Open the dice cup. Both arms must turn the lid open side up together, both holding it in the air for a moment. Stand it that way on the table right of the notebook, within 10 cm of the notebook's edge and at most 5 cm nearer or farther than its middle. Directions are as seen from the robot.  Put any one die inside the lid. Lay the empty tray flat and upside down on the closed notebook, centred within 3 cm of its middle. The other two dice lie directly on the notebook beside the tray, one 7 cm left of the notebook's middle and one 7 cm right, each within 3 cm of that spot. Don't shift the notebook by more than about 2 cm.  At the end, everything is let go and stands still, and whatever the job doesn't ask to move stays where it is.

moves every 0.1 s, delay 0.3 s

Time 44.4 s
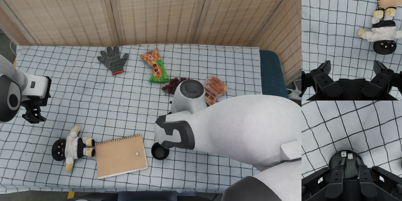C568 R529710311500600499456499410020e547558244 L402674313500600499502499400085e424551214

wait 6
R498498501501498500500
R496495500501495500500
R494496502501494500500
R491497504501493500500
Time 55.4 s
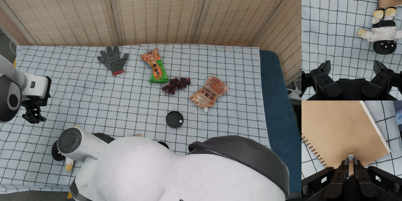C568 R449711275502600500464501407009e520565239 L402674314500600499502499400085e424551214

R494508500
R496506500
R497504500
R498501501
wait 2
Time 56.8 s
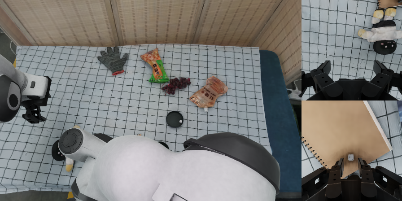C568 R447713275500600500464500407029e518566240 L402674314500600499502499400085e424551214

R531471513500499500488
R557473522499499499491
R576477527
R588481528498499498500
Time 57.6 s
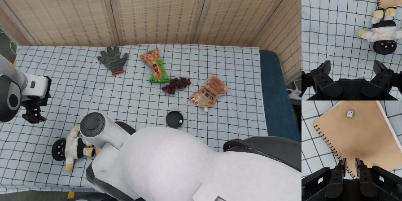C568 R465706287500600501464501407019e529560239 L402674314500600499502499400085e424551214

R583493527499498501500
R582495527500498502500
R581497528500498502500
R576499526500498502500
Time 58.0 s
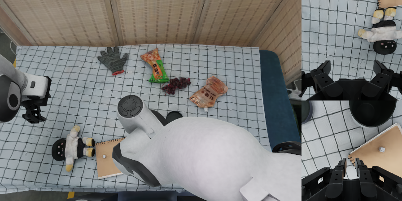C568 R491705298502600500464501407019e538557238 L402674314500600499502499400085e424551214

R572501525
R558502520
R547505516
R530510510
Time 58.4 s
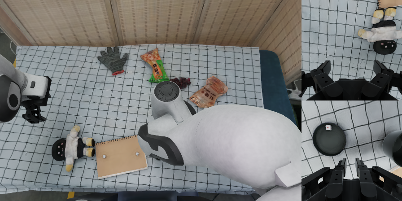C568 R515705309502600500465501406019e545556239 L402674314500600499502499400085e424551214

R518515508
R508517505
R503518503
R502513501
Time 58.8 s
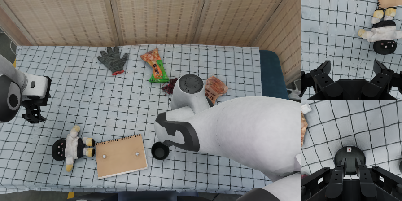C568 R529705314501600500465501406019e548557241 L402674314500600499502499400085e424551214

R502508500
R502504500
R502501501
hold
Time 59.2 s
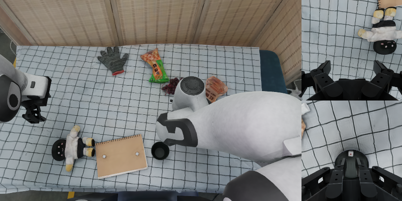C568 R531710314501600500466501406019e548559245 L402674314500600499502499400085e424551214

hold
hold
hold
hold
hold
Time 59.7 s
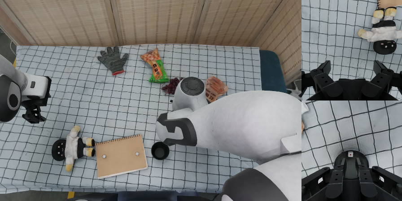C568 R531711314501600500466500406019e547559246 L402674314500600499502499400085e424551214

hold
hold
hold
R498504501
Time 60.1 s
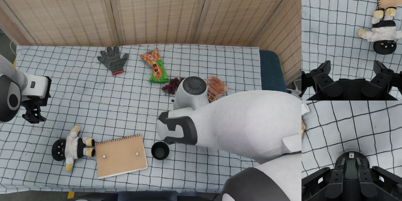C568 R532711315500600500466500406019e548559246 L402674314500600499502499400085e424551214

R497508502
R498511502
R498513501
R500510499
R500507498
R501503498
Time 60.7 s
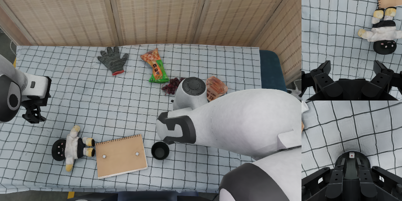C568 R531712315500600500467500406019e547560247 L402674314500600499502499400085e424551214

R502500498
R503499498
R504499498
R503499497
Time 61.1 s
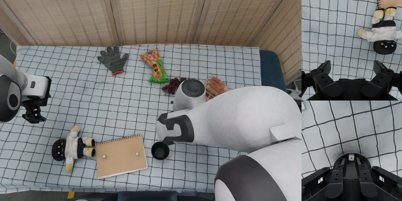C568 R532715314500600500466500406019e547561250 L402674314500600499502499400085e424551214

R502499497
R501499497
R501499497
R501499497
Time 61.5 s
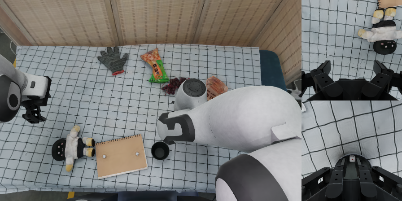C568 R532715315500600500466500406019e547561250 L402674314500600499502499400085e424551214

R501499497
R500499497
R500499497
R500498498
R500498498
R500498499
R500498499
R500497500
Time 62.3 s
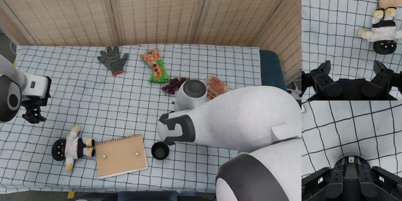C568 R533715314500600500466500406019e547561250 L402674314500600499502499400085e424551214

R500497500
R500498500
hold
hold
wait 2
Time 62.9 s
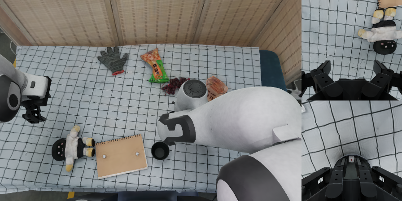C568 R533714314500600500466500406019e547561249 L402674314500600499502499400085e424551214

hold
R500496498
R501492497
R501489497
R501487497
R501490498
R500493499
R500496499
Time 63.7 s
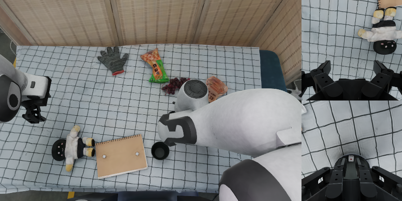C568 R533713314500600501466501406019e548560248 L402674314500600499502499400085e424551214

R501498499
R501499498
R501500498
hold
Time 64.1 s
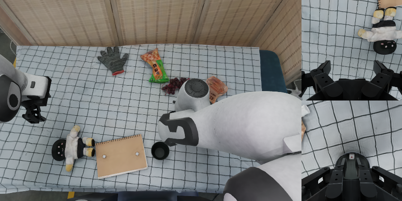C568 R532711314499600502466502406019e548559246 L402674314500600499502499400085e424551214

hold
hold
hold
R500499502
R500499503
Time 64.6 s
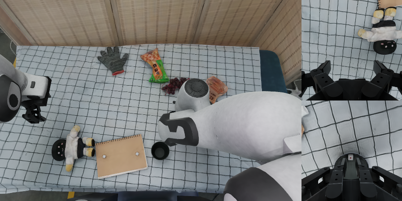C568 R533711314500600501466501406019e548559246 L402674314500600499502499400085e424551214

R500500503
hold
hold
hold
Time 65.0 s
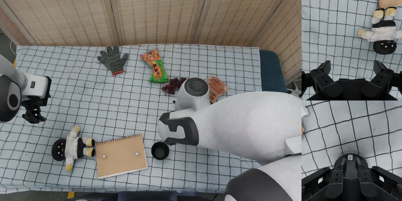C568 R533711313500600500466500406019e548559245 L402674314500600499502499400085e424551214

hold
R499498499500499500507
R498496498500498500507
R497497500
R495498502500497500494
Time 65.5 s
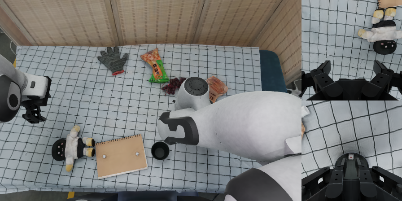C568 R533710314500600500466500406020e548559245 L402674314500600499502499400085e424551214

R495500503500497500494
R495502504
R497503502
R498503499
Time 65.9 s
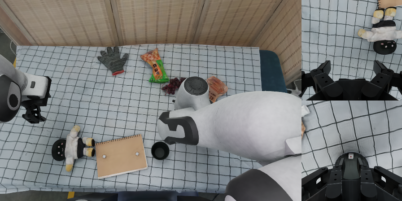C568 R532710314500600500467500406025e548559245 L402674314500600499502499400085e424551214

R498504499
R498504499
R498504499
R498504499
R498504499
R499504499
R499503500
R500502500
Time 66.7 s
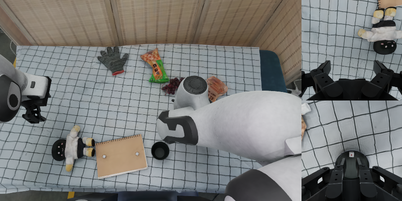C568 R532710315500600500468500405020e548559245 L402674314500600499502499400085e424551214

hold
R499500502
R499500502
R499500502
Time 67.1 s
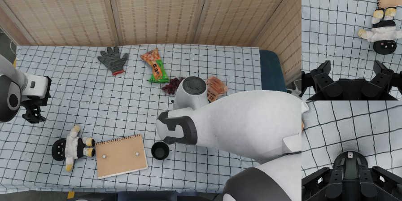C568 R531711314500600499469499405020e548559246 L402674314500600499502499400085e424551214

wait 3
R500504502
R500508503
R500511503
R500513502
R501510500
R501506499
R502503499
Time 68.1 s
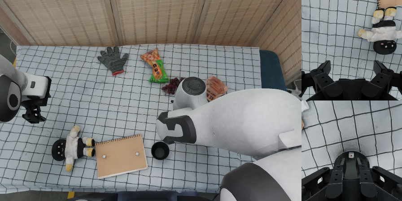C568 R531712315500600499469499405020e547560248 L402674314500600499502499400085e424551214

R503500499
R504499499
R505499499
R505499499
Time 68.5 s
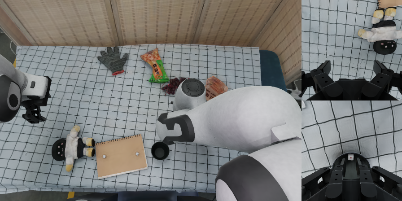C568 R531715314500600499469499405020e547561250 L402674314500600499502499400085e424551214

R505499499
R505499499
R505499499
R504499499
R503499498
R502499497
R501499497
R500499498
R499498499
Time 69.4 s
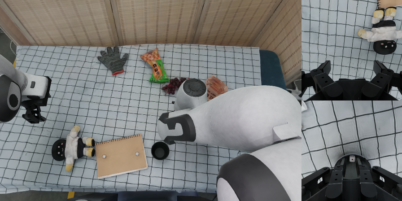C568 R533715315500600500469500405020e547561250 L402674314500600499502499400085e424551214

R499498500
R499498500
R499498500
R499498500
R499498500
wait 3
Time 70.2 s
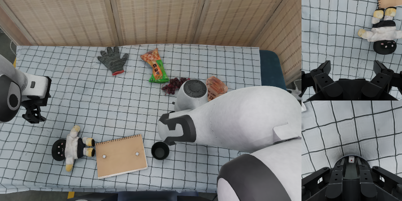C568 R533715314500600500469500405020e547561250 L402674314500600499502499400085e424551214

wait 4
R499500499500500500488
R499500499500500500488
R499499499500500500491
hold
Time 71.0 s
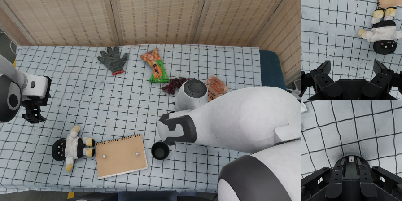C568 R533714314500600500469500405019e548561249 L402674314500600499502499400085e424551214

R500491498
R500482497
R500465496500496500500
R499451495499492500500
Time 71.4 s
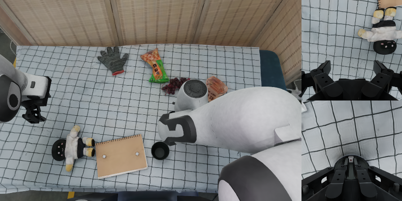C568 R533714314500600500469500405009e548560248 L402674314500600499502499400085e424551214

R499458495499493499500
R500471495499495499500
R502487494499497499500
R503498494
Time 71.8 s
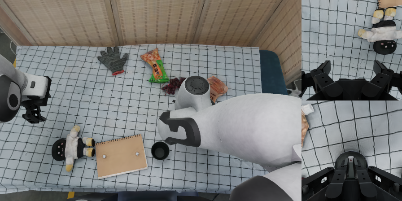C568 R532706314499600500473500404009e549557243 L402674314500600499502499400085e424551214

R504502496
R503502498
R503501500
R502501501
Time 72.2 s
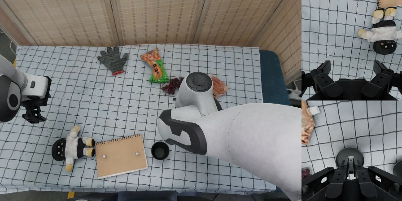C568 R532700313499600501475501403009e551554236 L402674314500600499502499400085e424551214

R502500502
R502500502
R502500503
R501500503
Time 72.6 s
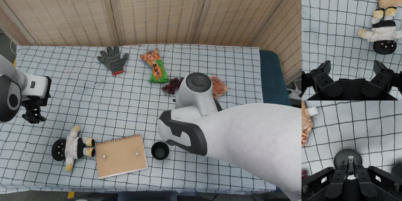C568 R532701312500600500476500403009e551554236 L402674314500600499502499400085e424551214

R501500503
R501500503
R501500502
hold
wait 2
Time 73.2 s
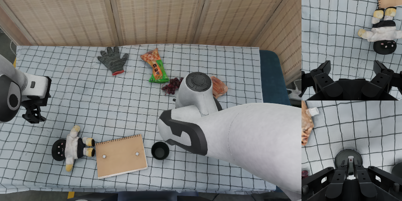C568 R532701313500600500476500403009e551554236 L402674314500600499502499400085e424551214

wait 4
R498493498500499500500
R496484495500497500500
R493468490500495500500
R490454486501494501500
R481442473502492501500
R473436462502492501500
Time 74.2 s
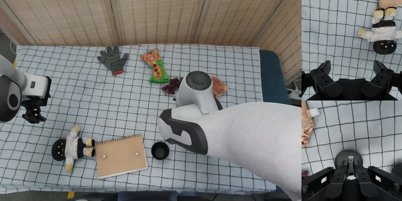C568 R533701313501600499477499403009e551554236 L402674314500600499502499400085e424551214

R465447445502492501500
R461460432502492502500
R459486423502494502500
R459507420502495502500
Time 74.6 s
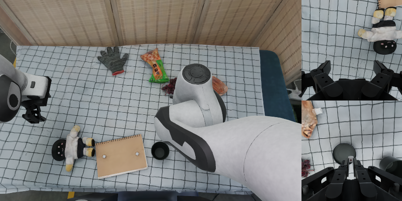C568 R528686309502600498483498401009e553551222 L402674314500600499502499400085e424551214

R466533431501495502500
R472552445502496503500
R483559467502496503500
R491561482501496503500
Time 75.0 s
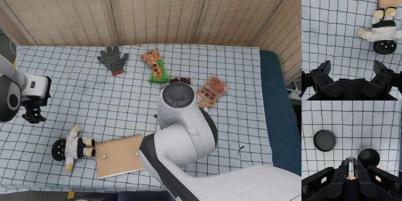C568 R517680293502600498491499400009e556550206 L402674314500600499502499400085e424551214

R495552492501498502500
R495544497
R496534499
R496526501
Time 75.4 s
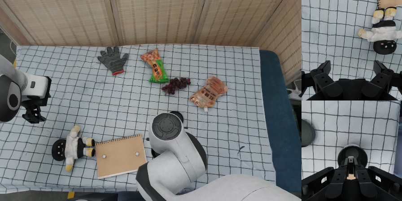C568 R511696279502600499497499400009e552551212 L402674314500600499502499400085e424551214

R497518502
R496513503502501502500
R497508502502501502500
R498505501502501502500
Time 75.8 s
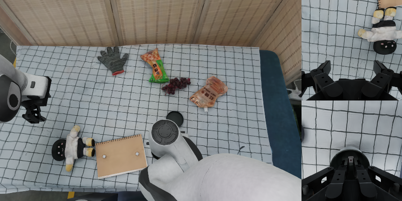C568 R511706278502600498499498400009e547552224 L402674314500600499502499400085e424551214

R498502501502501502500
R498501502502501502500
R498501502502501502500
R498501502502501502500
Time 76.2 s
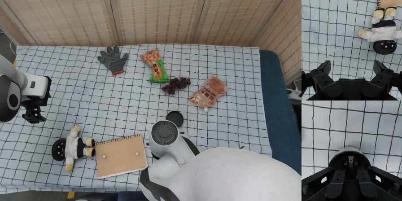C568 R511709278502600498499498400009e545553227 L402674314500600499502499400085e424551214

R498501502502501502500
hold
hold
hold
R501500497
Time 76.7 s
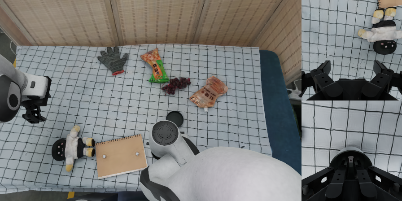C568 R510709279501600499499499400009e545553228 L402674314500600499502499400085e424551214

R501499498
R501499499
hold
hold
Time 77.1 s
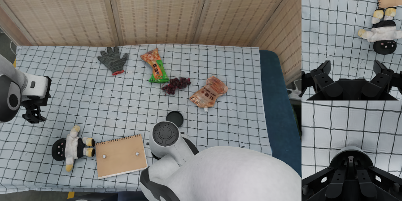C568 R510709279500600499498499400009e545553228 L402674314500600499502499400085e424551214

hold
hold
hold
hold
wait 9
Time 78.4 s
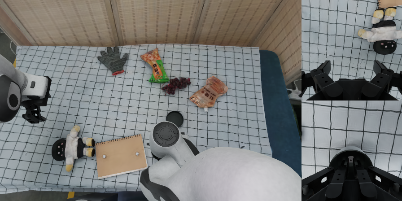C568 R510709278500600500498500400009e545553228 L402674314500600499502499400085e424551214

hold
R500500500500500500507 L509502499500499500500
R500500500500500500507 L519503499
R500500500500500500505 L537506499501496500500
R500500500 L552508499501494500500
R501491498 L569512499501490500500
R502481497 L581514498501487499500
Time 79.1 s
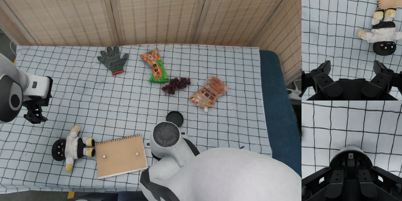C568 R510709278500600500498500400016e545553227 L404674313500600499502499400085e424551214

R503464497 L587516497501483499500
R503450497 L588517497501481499500
R519441504500499499540 L587519498501479499500
R536437510501499500540 L586521499501478499500
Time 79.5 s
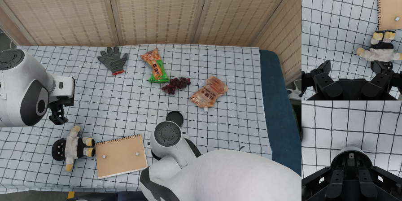C568 R511707279500600500498500400016e547552224 L423677313499600499512499401085e427550214

R557444516501499500540 L585524500500477499500
R572452519500499500540 L586525501500476500500
R581463521500498499540 L586526502499476499500
R583470521500498499540 L588527505499476499500
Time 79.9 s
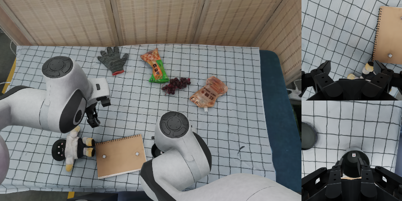C568 R516692282500600500498500400032e555551208 L450681311499600500532500405085e431550217

R582476521500498499532 L589529506499476499500
R582478522499498498523 L590531507499477499500
R575480523498498498515e498499503 L589534507499479499500
R569482523498498498506e497497512 L588536507499481499500
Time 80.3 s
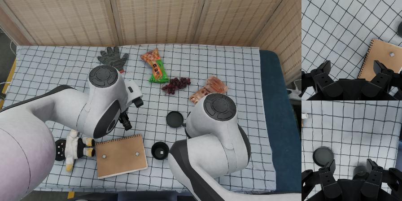C568 R539681289498600501499501400066e562552194 L474687309499600501553501415085e438551225

R556487520498498497500 L584540508499483500500
R547492517497499497500 L580542508499485500500
R531497512496499497500 L566543509499489500500
R519500508496499497500 L554543509499493500500
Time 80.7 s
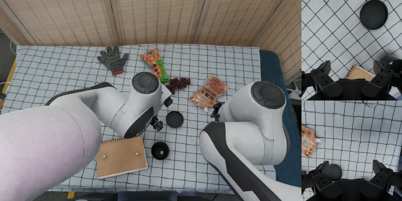C568 R560675295497600503500503400085e563553191 L500694308500600500569500428085e447555237

R512502505496499497500 L536540511500496500500
R509502503496499497500 L523537513
R508502503496499497500 L513531512
R508501503496500497500 L507526511
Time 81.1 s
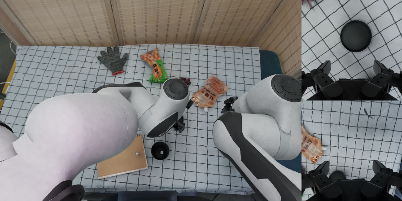C568 R568673298497600503501504400085e563553192 L517702307500600499576499435085e456561248

R507501503497500498500 L505518508
R505501503 L503512505
R502501502 L503508505
L504507504
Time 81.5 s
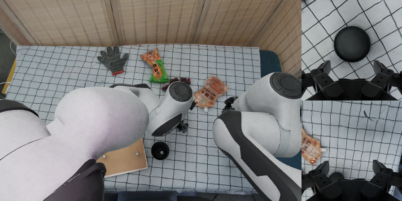C568 R569673298499600501502501400085e562552194 L522711309501600499578499437085e461566254

R497500499 L504506505
R497499499 L503507504
R497499499 L503507505
R497499499 L503507505
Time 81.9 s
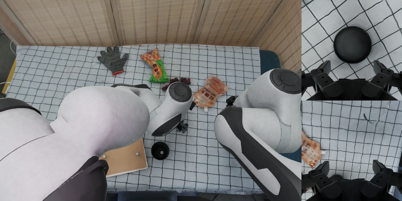C568 R571674299500600500502500400085e563552196 L522712309501600499578499437085e461567255

R498499499 L503506504
L503505503
L502503502
hold
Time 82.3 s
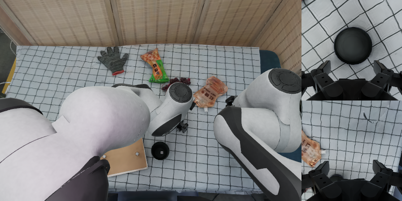C568 R570674299500600499502499400085e563552197 L522712309500600500578499437085e462567255

hold
hold
hold
hold
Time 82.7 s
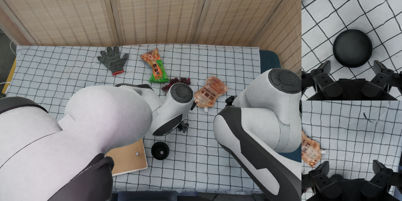C568 R570674299500600499502499400085e563552197 L523714310500600500578500437085e463568256

R499500498
R499501498
R500501498
hold
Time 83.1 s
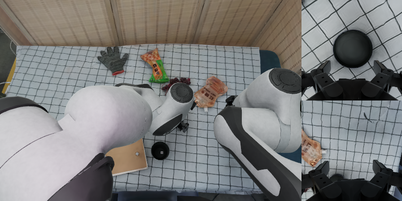C568 R570673299500600500502500400085e563552196 L523714310500600500578500437085e463569256

hold
hold
hold
hold
